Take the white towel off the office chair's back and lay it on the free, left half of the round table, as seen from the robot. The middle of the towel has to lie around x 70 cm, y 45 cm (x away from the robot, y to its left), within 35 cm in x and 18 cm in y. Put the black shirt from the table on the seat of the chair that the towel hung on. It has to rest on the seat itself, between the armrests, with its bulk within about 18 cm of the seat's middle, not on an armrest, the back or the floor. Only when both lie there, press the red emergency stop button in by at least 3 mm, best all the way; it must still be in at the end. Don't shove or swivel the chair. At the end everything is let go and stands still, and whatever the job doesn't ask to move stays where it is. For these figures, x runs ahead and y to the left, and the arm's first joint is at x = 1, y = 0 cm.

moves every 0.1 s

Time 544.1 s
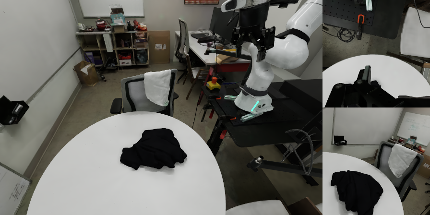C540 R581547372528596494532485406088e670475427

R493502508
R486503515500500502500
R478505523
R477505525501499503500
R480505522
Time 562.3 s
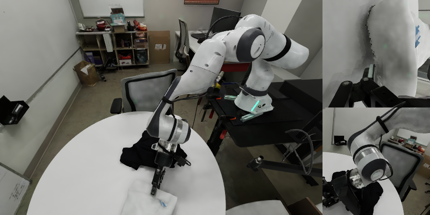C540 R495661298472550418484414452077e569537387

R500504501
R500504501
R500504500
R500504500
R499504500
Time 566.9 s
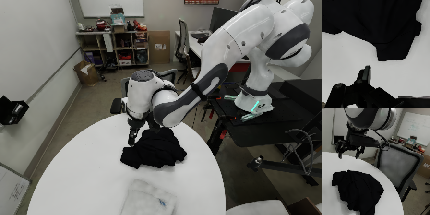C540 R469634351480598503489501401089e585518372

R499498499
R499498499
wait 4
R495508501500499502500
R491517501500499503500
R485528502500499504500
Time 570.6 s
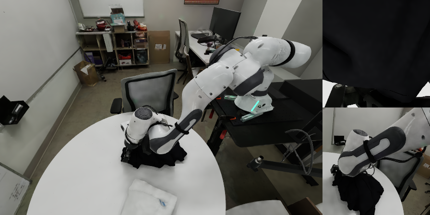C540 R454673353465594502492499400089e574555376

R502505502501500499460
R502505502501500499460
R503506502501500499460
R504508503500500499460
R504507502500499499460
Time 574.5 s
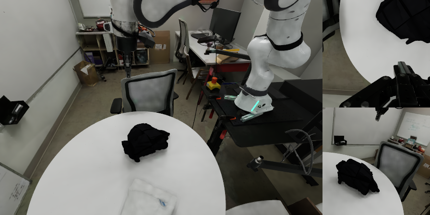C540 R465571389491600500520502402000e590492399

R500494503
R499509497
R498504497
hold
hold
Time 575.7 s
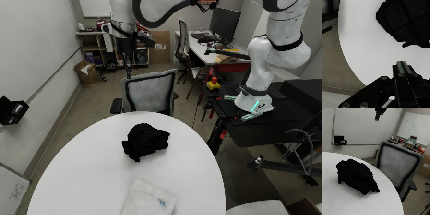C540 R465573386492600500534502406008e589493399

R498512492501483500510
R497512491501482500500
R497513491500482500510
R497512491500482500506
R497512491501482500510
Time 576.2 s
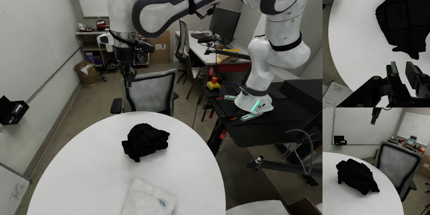C540 R464580381493600498564503423021e587495399

R497511490501482500505
R497512489501482500510
R497512491501482500505
R497512491501482500511
R497512490501482500506
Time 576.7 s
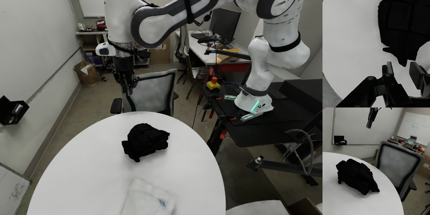C540 R464586376495600498586503450034e584499398

R497512491501482500511
R497511491501482500506
R497511491500482500510
R497511490500483499505
R497512491501483500509
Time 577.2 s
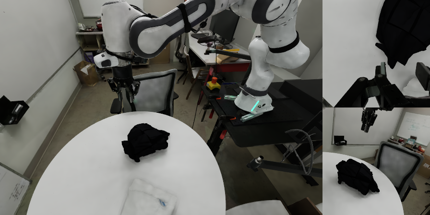C540 R463593371497600497598503482049e580503398

R498512490501482500506
R498511490501482500510
R497511491501482500506
R497512491501482500510
R498512490501482499506
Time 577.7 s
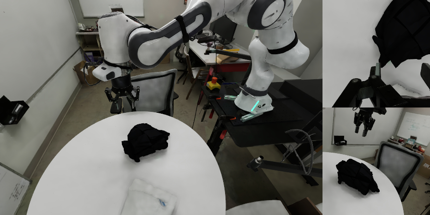C540 R462600365498600498599502517064e577507397

R497511490501482500509
R497511491501482500505
R498511490500482500511
R497511490500482500506
R496512491501482500511
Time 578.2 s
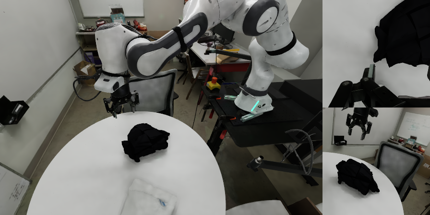C540 R462606360499600499587501550077e574513396

R497512490501482499505
R496519486501484499511
R494524486501486500506
R494522488500490500505
R494517490500495501500
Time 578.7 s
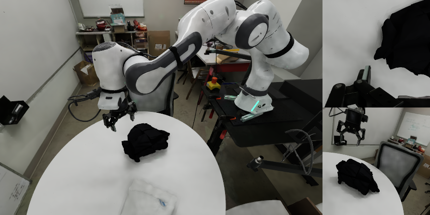C540 R460617354501600500572500570089e570523394

R495512493
R497513494
R496512494
R496508496
R497506496
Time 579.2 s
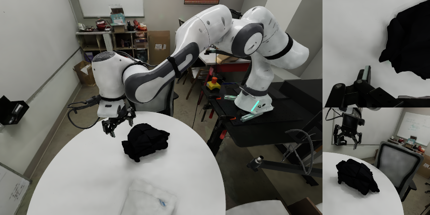C540 R459623351500600500571500570089e568529392

R498506497500499500500
R498505497
R498505497
R498505497
R498503498
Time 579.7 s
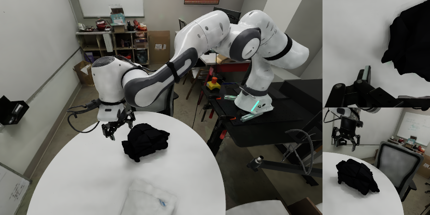C540 R458626349500600500570500571089e567533392

hold
hold
hold
hold
hold
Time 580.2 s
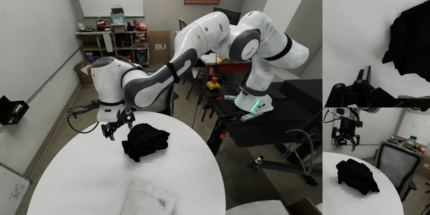C540 R458626349500600500570500571089e567534392

hold
R500501499500497500500
R500502498500494500500
R500504496500490500500
R500505496500487500500
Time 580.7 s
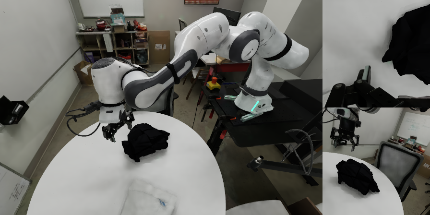C540 R458627348500600500562500579089e567535392

R500506495500486500500
R500505495500485500500
R500505495500484499500
R501506495500484499500
R500506495500485500500
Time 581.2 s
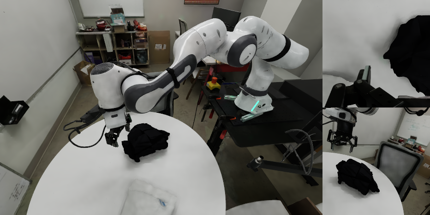C540 R459630346501600501536499593089e566539391

R500505495500485500500
R500503496500491500500
R500504497500491500500
R500505496500487500500
R500504496499491500500
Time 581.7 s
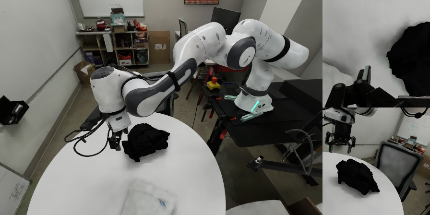C540 R459632343501600501516499599089e566542391

R499502499
hold
hold
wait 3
R497504507499499502492
R494508515498499503492
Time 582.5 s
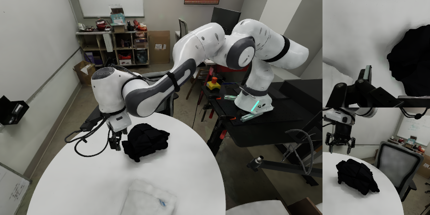C540 R458633345499600499514501599083e566541392

R492513527496500503480
R490514530495499503486
R493511520496499503488
R495513515497499502487
R496515511497499502488
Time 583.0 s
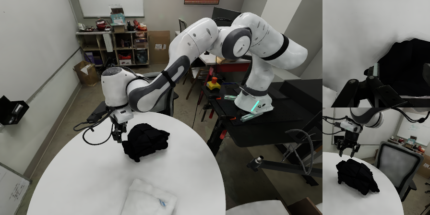C540 R454640357494600494512507599062e564536399

R495514513497500502488e495503516
R497515510e495507515
R498512504
R498513502
R497511502499500501500
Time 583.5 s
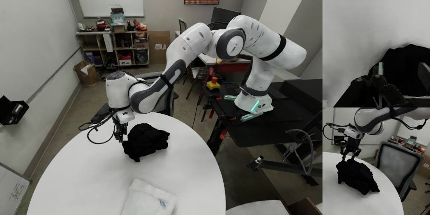C540 R453647361493599491512509599054e563540404

R498508503
R499507502
R500507500
R499508500e497509507
R498508501e497510508
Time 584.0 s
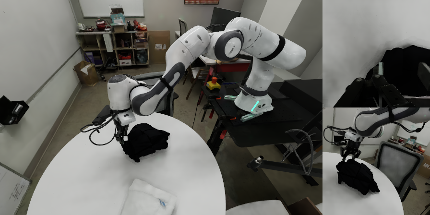C540 R453650361492599491511510599054e562542405

R498506502
R499503501
R500500497
hold
hold
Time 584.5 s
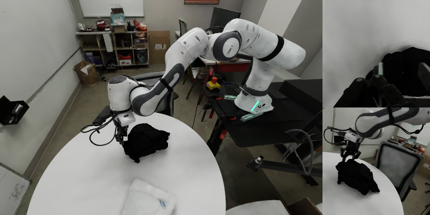C540 R452651361492599491512510599054e562543406

hold
hold
hold
hold
hold
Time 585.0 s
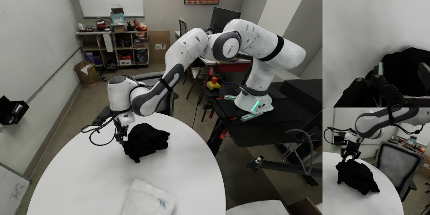C540 R452651362492599491512510599054e562544406

hold
hold
hold
hold
hold
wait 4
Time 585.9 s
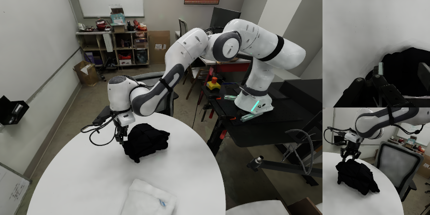C540 R452651361492599491512510599054e562544406

R500503500
R500506500
R500506500
R500506500
R500506500
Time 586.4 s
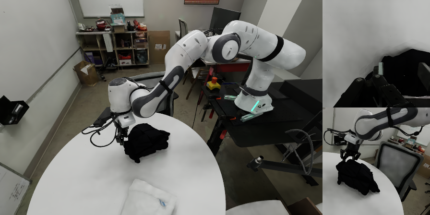C540 R452654362493599491512510599054e561546406

R500505500
R499506499
R499506499e499509505
R500506500e498509506
R500507501
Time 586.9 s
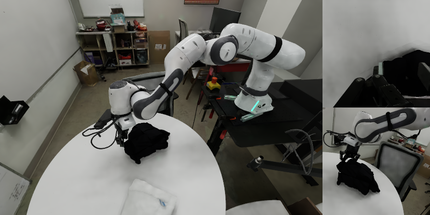C540 R452657361492599491512510599054e561549406

R501507501
R501507497
R502509498
R503512499
R500500500
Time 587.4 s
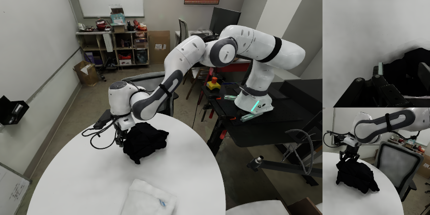C540 R451657361492599490512511599054e561551406

R500500500500500500500
hold
hold
hold
hold
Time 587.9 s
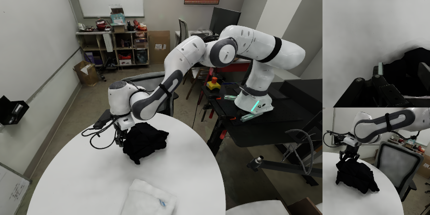C540 R451657361492599490512510599054e561551406

hold
hold
hold
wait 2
R501499497500499501511
R502498495500499502511
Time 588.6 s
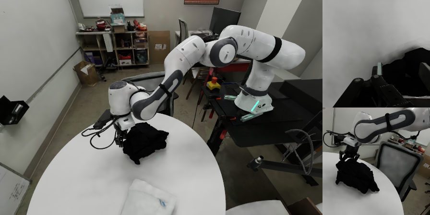C540 R451657360491599490511511599061e561550406

R502497494501498503508
R501497495501498503511
R500497495501499503510
R500498496500499503508
R500499495501499503505
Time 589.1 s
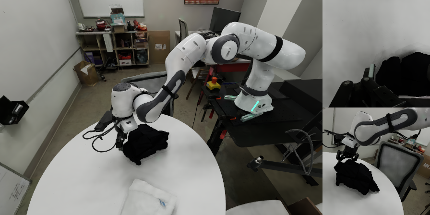C540 R452657357486599490508511599076e561547406

R500500495501499503505
R499501495501499503500e499501503
R499503498e499504505
R498505501
R498505501
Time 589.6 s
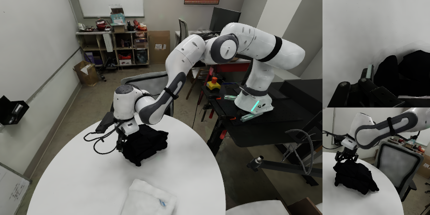C540 R451658356484598491507510599081e561548407

R499505497
R500507499
R500507501
R501509501
R502511500
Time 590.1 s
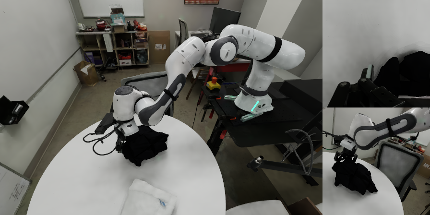C540 R450659355483598491507511599081e561550406

R502512500
R503514501
R500500500500500500500
R500500500
hold
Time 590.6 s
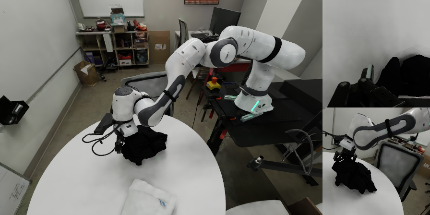C540 R449659355482598491507511599081e561551405

hold
hold
hold
hold
hold
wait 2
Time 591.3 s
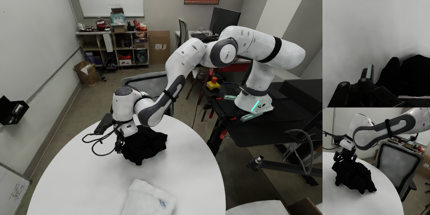C540 R449659355482598491507511599081e561551405

R500497497500500501508
R500493493501499502508
R501492489502499503505
R500493489502499504500
R499496493501499503500
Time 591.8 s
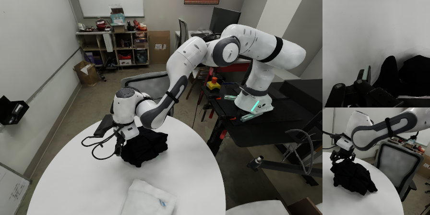C540 R450657351479597492505509599089e562549403

R498498496500500503500
R498497495501500503500
R499498492501499503500
R500497493
R498497495501500502500
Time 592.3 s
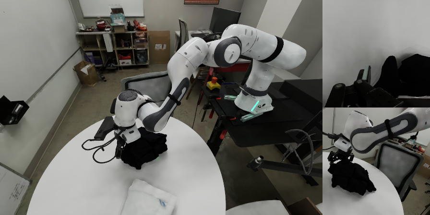C540 R450657348476597493504508600089e562549402

R498498496501499503500
R498498494501499503500
R499498497
R498498500
R499498500
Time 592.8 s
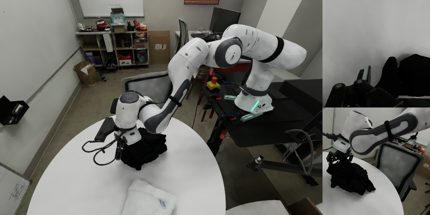C540 R450658346474596493502508600089e562549401

R499498500
R499498500
R499498500
R499498500
hold
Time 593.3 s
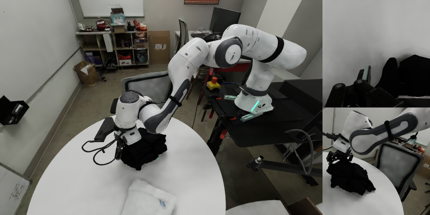C540 R450657346474596493502507600089e562549401

hold
hold
hold
hold
hold
